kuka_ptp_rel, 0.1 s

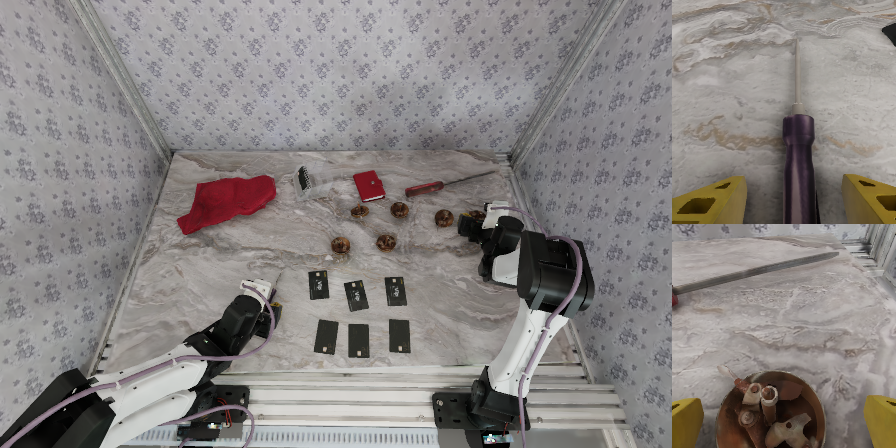R joints -13 121 47 50 -7 -3, 496 -398 28, 92 -9 -39, -9 -100 1, 80. L joints -38 58 5 10 -16 -14, 226 194 18, 73 -20 -66, -27 -96 -1, 48. Camera -82 12 868, 54 1 -84, 3 -100 1

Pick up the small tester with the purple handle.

R: PTP_REL {A1 -0.02, A2 0.45, A3 0.09, A4 0.22, A5 0.00, A6 -0.05}
R: GRIP(80.2)
L: PTP_REL {A1 -0.07, A2 0.50, A3 -0.33, A4 0.99, A5 -0.09, A6 0.00}
L: GRIP(46.2)
